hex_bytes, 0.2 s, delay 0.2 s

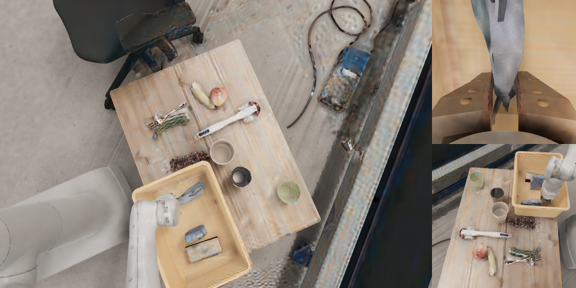R -150 1059 -102, 0 100 0, 43 0 -90, 24. Camera 1085, 1 99 12, 100 -1 0

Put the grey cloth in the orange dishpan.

7FC8057F980080080076A
